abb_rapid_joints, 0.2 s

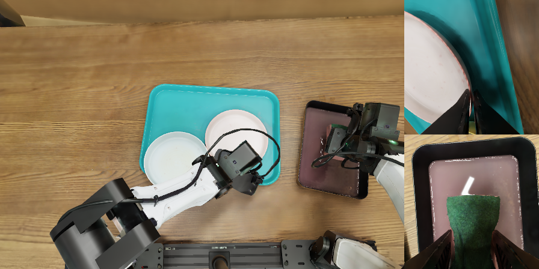R joints -14 76 40 -32 0 4, 280 -324 80, 38 -10 -92, -30 -95 -2, 45. L joints -54 101 51 -21 -12 62, 231 -17 28, 34 -14 -93, -84 39 -37, 3. Camera 67 37 788, 33 1 -95, -2 -100 -2
T_ROB_R: MoveAbsJ [-14.4,76.3,40.0,-31.6,-0.3,4.4], vmax, fine, tool0;
T_ROB_R: g_MoveTo 45.0;
T_ROB_L: MoveAbsJ [-54.1,101.3,51.0,-21.5,-12.2,61.5], vmax, fine, tool0;
T_ROB_L: g_MoveTo 2.6;

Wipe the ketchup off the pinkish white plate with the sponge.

T_ROB_R: MoveAbsJ [-14.9,75.5,39.4,-30.5,1.0,5.4], vmax, fine, tool0;
T_ROB_R: g_MoveTo 40.1;
T_ROB_L: g_MoveTo 0.0;
